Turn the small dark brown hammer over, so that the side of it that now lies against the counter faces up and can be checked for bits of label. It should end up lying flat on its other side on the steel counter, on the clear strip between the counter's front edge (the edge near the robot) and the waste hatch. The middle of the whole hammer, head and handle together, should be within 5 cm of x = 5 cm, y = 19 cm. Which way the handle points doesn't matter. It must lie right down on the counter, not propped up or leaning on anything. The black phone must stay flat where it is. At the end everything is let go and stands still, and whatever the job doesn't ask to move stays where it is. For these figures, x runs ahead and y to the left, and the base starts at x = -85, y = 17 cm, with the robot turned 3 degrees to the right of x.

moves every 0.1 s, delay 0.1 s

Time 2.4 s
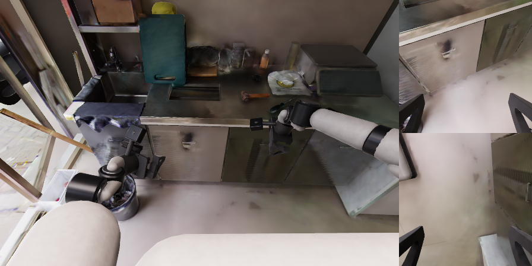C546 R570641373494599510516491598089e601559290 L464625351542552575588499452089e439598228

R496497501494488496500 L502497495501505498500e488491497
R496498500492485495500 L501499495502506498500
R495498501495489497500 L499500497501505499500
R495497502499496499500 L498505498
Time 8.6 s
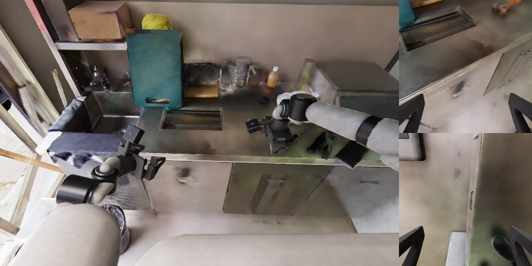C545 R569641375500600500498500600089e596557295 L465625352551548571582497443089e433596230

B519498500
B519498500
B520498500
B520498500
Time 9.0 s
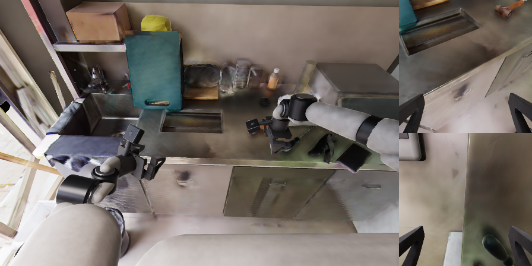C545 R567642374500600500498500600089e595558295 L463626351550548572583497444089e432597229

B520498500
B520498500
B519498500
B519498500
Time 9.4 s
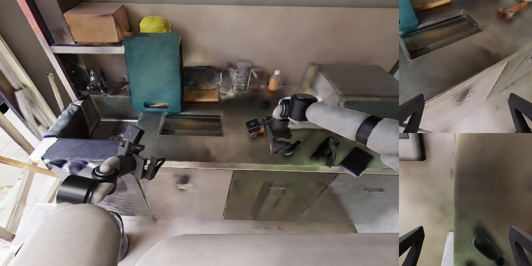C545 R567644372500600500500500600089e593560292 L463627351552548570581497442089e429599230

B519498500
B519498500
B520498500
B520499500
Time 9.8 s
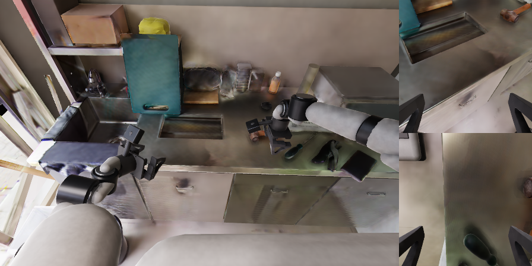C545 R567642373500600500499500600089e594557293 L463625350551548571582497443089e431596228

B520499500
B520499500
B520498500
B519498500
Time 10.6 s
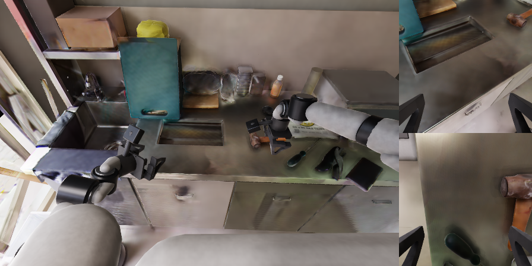C545 R567641375500600500498500600089e594556295 L463624352551548571583497444089e432596229

B520498500
B520498500
B520498500
B519498500
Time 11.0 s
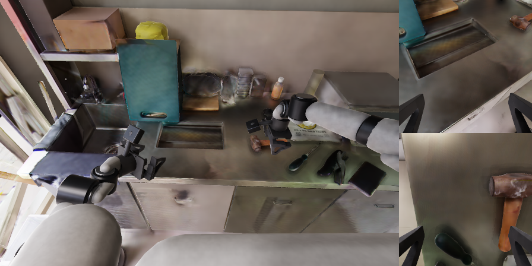C546 R566643374500600500499500600089e593558294 L462626352551548571582497443089e430597230

B519498500
B519498500
B520498500
B520498500
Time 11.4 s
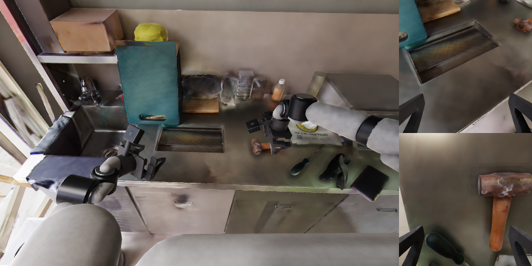C545 R568641376500600500497500600089e596556297 L465624352550548572583497445089e435595230

B520498500
B520498500
B519498500
B514499500
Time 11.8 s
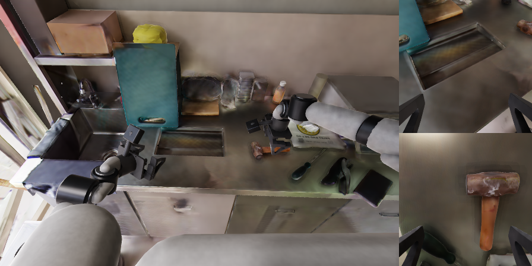C546 R568644370500600500499500600089e595560289 L464628348551548571582497443089e432599225

B509499500
B505499500
hold
hold
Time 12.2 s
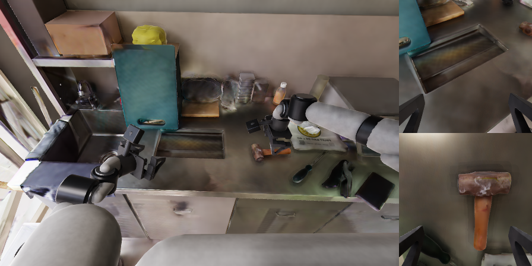C546 R569641373500600500500500600089e595556293 L465624352552548571582497442089e431595230

hold
hold
R503509508500500500471
R506518517500499500471
R505523517500500500483
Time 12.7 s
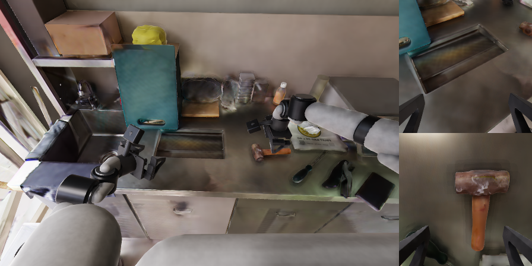C546 R570643375500600499499501600068e593557294 L465624352552548571582497442089e431595230

R499525511
R496526507
R496523505
R497519503501499501500
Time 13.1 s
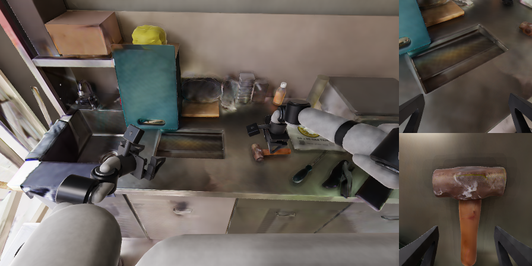C546 R572653379501600498499502600058e584563298 L465624352552548571582497442089e431595230

R497510503
R498508502
R499508503
R498509502
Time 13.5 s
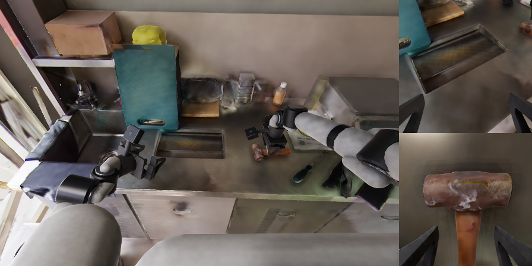C546 R572657380500600499498501600058e581565299 L465624352552548571582497442089e431595230

R497510500
R498508501
R499508502
R499508502
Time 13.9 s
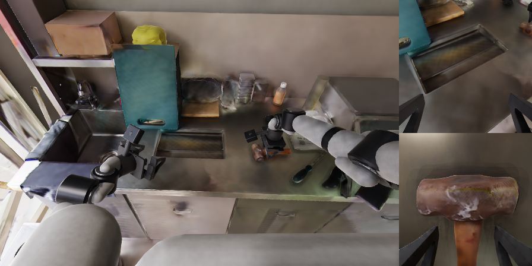C546 R572660379500600498498502600058e578566300 L465624352552548571582497442089e431595230

R497506501
R497503501
R499500501
hold
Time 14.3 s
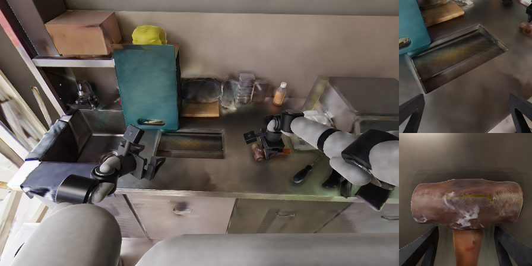C546 R571662379500600498498502600058e576566301 L465624352552548571582497442089e431595230

hold
hold
hold
hold
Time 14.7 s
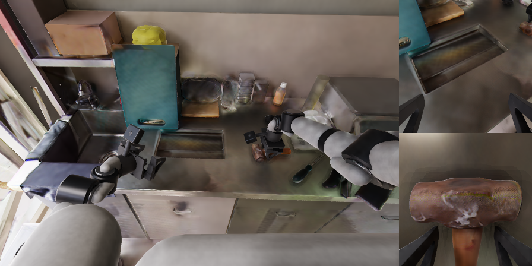C546 R572662380500600499498501600058e577566301 L465624352552548571582497442089e431595230

hold
hold
R500500500500500499460
R500500500500500499460
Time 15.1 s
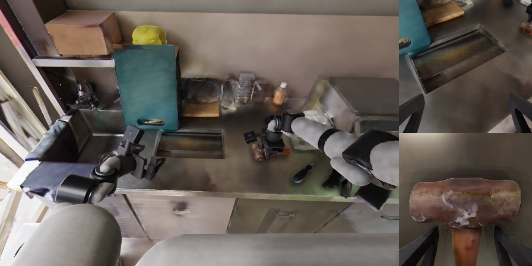C546 R572662380500600499498501600045e577566301 L465624352552548571582497442089e431595230

R499500501500500500460
R499499501500500500472
R499500500500500500472
R499500500500500500472
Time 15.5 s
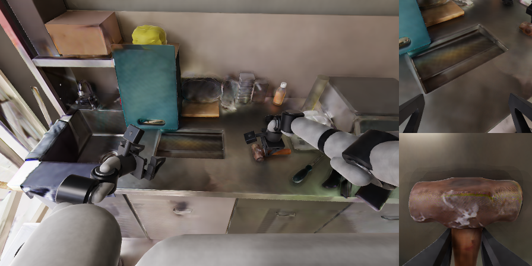C546 R572662380500600499498501600028e577566300 L465624352552548571582497442089e431595230

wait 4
R495485499500500504490 L508499501502505497471
R491471497500500508490 L515499503504511494471
R488462498501500513490 L519501504503514494484
R490458502502502515490 L519499505503513495500
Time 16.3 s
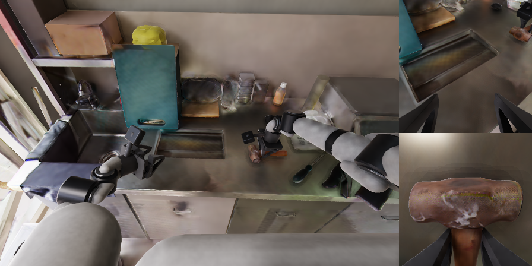C546 R566659377491600498497502600028e582566298 L468624352561543567576494435059e431595231

R495471501501501510490 L513496505503509496500
R488476497500500510490 L513498505503508497500
R479474494500501513490 L517499505503510496500
R480474496501501512490 L516498504503508496500
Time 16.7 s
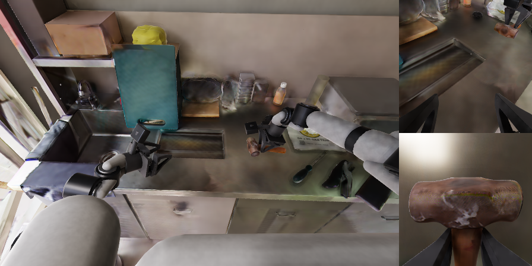C546 R559648374471596498498501600028e591564293 L476624353574536557563492423060e429595237

R480476496501500512490 L514497506503508496500
R478476494500501514490 L518498505503510495500e499499517
R480478495500501512490 L515498505503508496500
R477477496501501513490 L515495506504508497500
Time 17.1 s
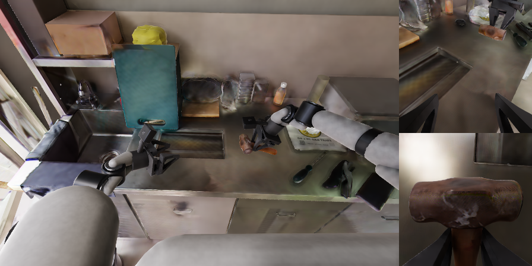C546 R551642371457590497498502600028e595564290 L481625355581530550555491417060e429594242

R473475495502501515490 L519496506504509496500
R478478496502501513490 L516497505503508496500
R477479496502500513490 L515497506503508496500
R473476495502500516490 L518497506504510495500
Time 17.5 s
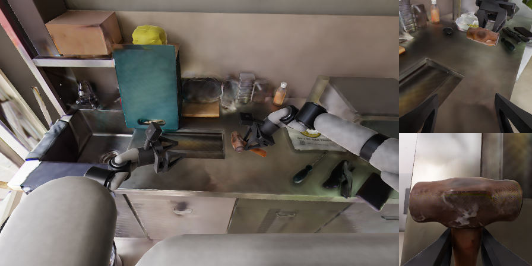C546 R541636368442582498500502600028e598566287 L487624356588524541544492411060e431595247

R478479497502500513490 L515497505503507496500
R477479496501500514490 L515496506503507496500
R474477495501501517490 L518496505503510495500
R470475494502500520490 L520497505504511495500
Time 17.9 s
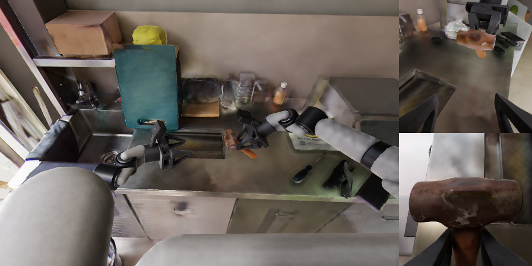C546 R530630364426567499501503600028e599570283 L494624357594516529531492405060e434596254

R471477494502500521490 L519495506505511495500
R483484498502500513490 L512495505503507497500
R483482498502500513490 L511496504502506497500
R481478499502500516490 L511497503503507496500
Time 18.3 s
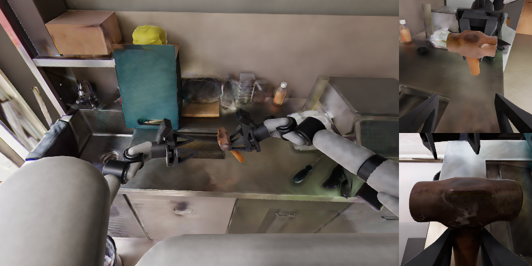C546 R523627361414551499501503600028e598575280 L499623359598511519520495402060e438597261

R483479500502500514490 L511498502502506497500
R485484499502500513490 L510497502502506497500
R488483500502500514490 L509496502503507497500
R489484501501500514490 L508498502502506497500
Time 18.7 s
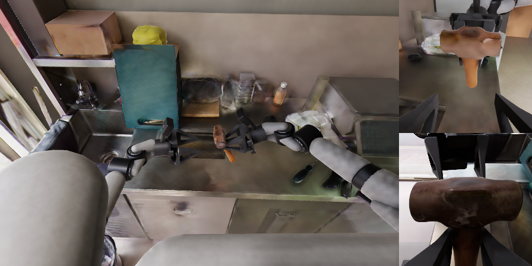C546 R518623360407537501501501600028e597579278 L501624359599506512512496401060e441597265

R493488501501499509490 L507497501501504498500
R494487501501499510490 L506497501502504498500
R494484501502500513490 L506498501502505498500
R492484501502500515490 L507498501502505498500
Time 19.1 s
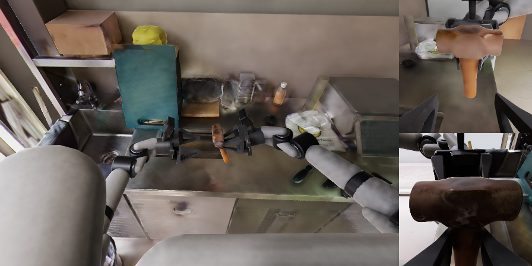C546 R516622360403525501502502600028e594583277 L503623360600503506506498400060e444597269

R494488500501499510490 L506497501502503498500
R495488501501500513490 L505497501502504498500e500493512
R496484503502500518490 L504498500501505498500e500490515
R496487502501500513490 L502497501501504498500
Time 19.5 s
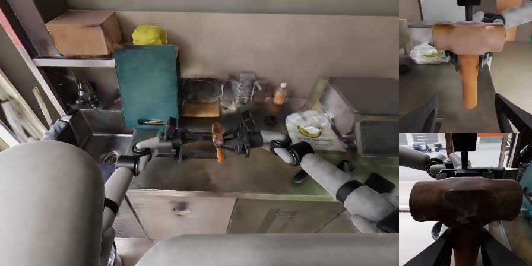C546 R514619360400506502502502600028e590588276 L505624359600500499499499400060e445595273

R496491500501499506490 L501496502
R499489502502499502490 L502497501
R499488503502500502490 L502497501
R500488504502500502490 L501497501
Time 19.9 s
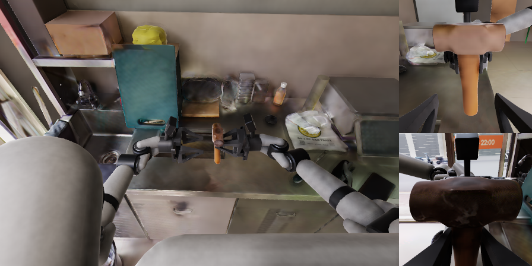C546 R513620359400502502502503600028e587590275 L505624360600500498498499400060e445594275

R500488503502500502490 L501497500
R500491503
R500493502
R501496502
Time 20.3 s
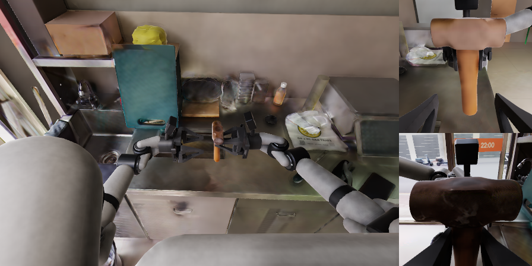C546 R513618359400501502502502600028e587590276 L505623360600499498498500400060e446594275

R501498501
hold
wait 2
L511500500500500501492
L520501500500500501492
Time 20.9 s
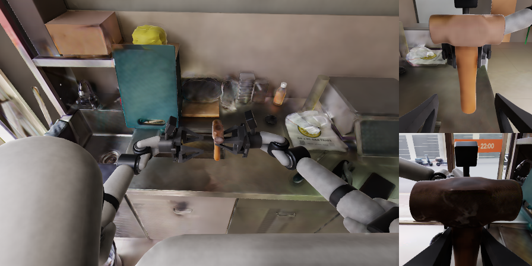C546 R513617359400501502502501600028e587590276 L505623360600499499499500400057e446594276

L524501499500500501495
L520501499
L512501500
L510503499e499497503
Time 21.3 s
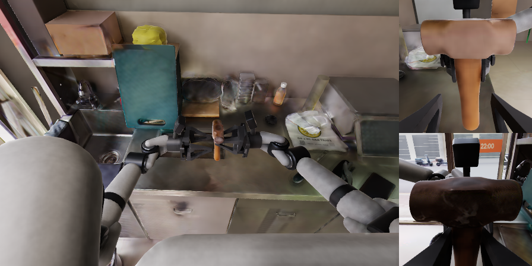C546 R513617359400501502502501600028e587590276 L512622360600500498498501400052e447595276

L511503499e498496504
L509501500
L504501503
L505501502
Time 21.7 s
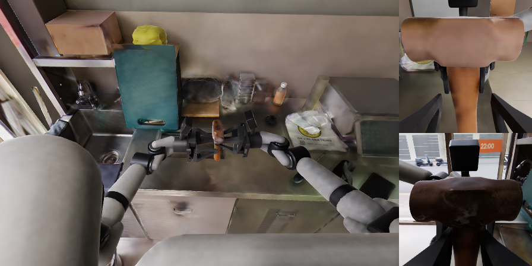C546 R513617359400501502502501600028e587590276 L517622359600500498498500400052e448594277

L507502501
L507502500
L505502500499500501460
L503501500500500501460
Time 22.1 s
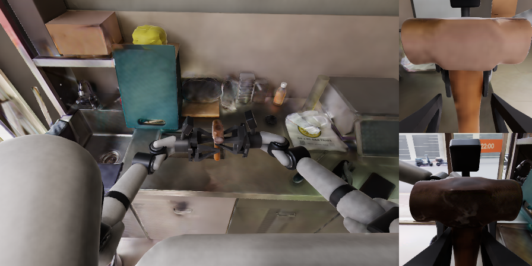C546 R513617359400501502502501600028e587590276 L518623359600500498498500400037e448594277

L502501500500500501463
L501502501499500501473
L501503500499500501473
L501502500500500501473
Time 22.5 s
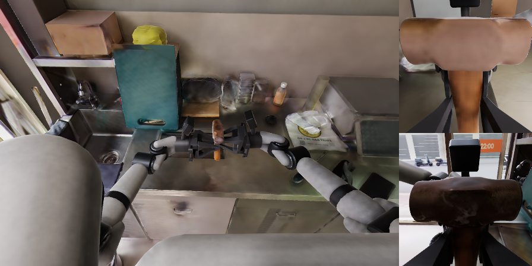C546 R513617359400501502502501600028e587590276 L518623359600500498498500400028e448594277

hold
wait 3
R499500500500499500533
R499500500500499500533
R499500500500499500528
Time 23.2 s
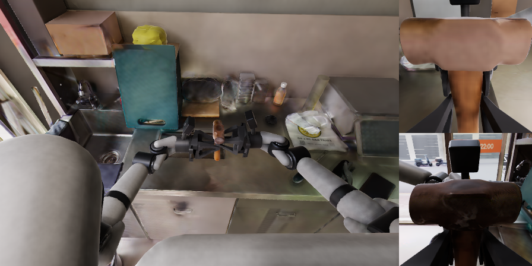C546 R513617360400500502502501600050e587590276 L519624359600502497497500400028e448594277

R500502499500500500509 L499496502
R500502498 L499497502
R500503498 L500497501
R500503498 L500498501
